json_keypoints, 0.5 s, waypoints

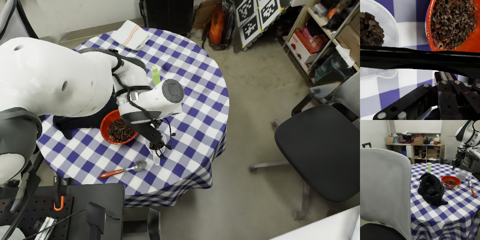R 445 -381 108, 25 36 -90, 50 75 44, 0. Camera 11 -503 921, 46 -2 -89, -5 -100 0
{"arm": {"points": [415.5, -424.8, 215.7, 440.3, -388.9, 103.5, 450.4, -373.9, 112.2]}}

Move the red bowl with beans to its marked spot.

{"arm": {"points": [431.7, -428.9, 213.0, 439.9, -405.6, 91.8, 455.5, -353.4, 117.9]}}
